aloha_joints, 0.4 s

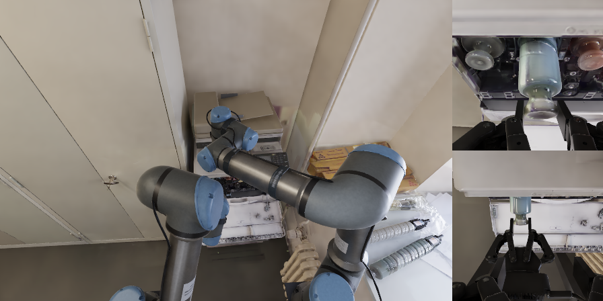R joints -46 -105 -91 -74 90 40, 514 4 221, 0 0 -100, 5 -100 0, 70. L joints -113 -126 -131 29 109 -20, 512 32 23, 71 4 -71, 5 -100 0, 36. Camera -106 16 983, 69 -3 -72, -5 -100 0
[-1.978, -2.191, -2.291, 0.506, 1.894, -0.348, 0.41, -0.810, -1.831, -1.586, -1.294, 1.576, 0.697, 0.80]

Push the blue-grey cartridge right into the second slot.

[-1.954, -2.207, -2.241, 0.477, 1.877, -0.329, 0.01, -0.816, -1.807, -1.555, -1.347, 1.577, 0.691, 0.80]
